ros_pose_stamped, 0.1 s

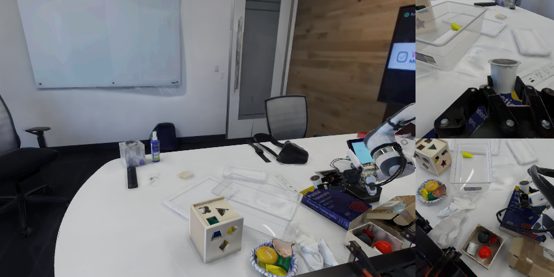R 603 -151 107, 47 77 -42, 86 -50 5, 39. Camera -147 609 661, 90 -28 -35, -29 -96 3
pose: {position: {x: 0.6025, y: -0.1512, z: 0.1071}, orientation: {x: -0.724, y: -0.434, z: -0.475, w: 0.249}}
gripper: {position: 0.0389}

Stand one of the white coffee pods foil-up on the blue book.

pose: {position: {x: 0.6155, y: -0.1514, z: 0.0944}, orientation: {x: -0.716, y: -0.408, z: -0.501, w: 0.267}}
gripper: {position: 0.0000}
